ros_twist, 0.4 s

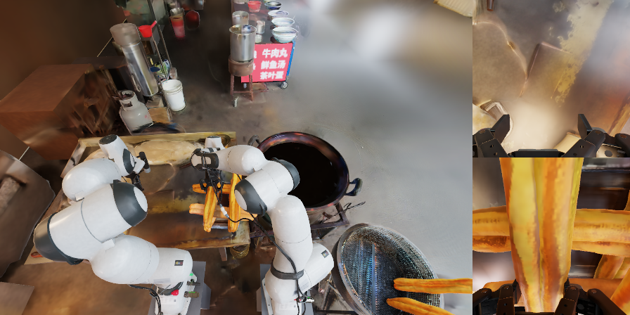R 414 127 127, -46 6 -88, 1 -100 -7, 53. L 406 504 232, 0 1 -100, -85 -53 0, 90. Camera -120 -38 1156, 62 2 -78, 4 -100 0

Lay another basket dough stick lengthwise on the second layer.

right_twist: {linear: {x: 0.002, y: 0.003, z: -0.001}, angular: {x: 0.00, y: 0.00, z: 0.00}}
right_gripper: {position: 0.056}
left_twist: {linear: {x: 0.000, y: 0.000, z: 0.000}, angular: {x: 0.00, y: 0.00, z: 0.00}}
left_gripper: {position: 0.090}
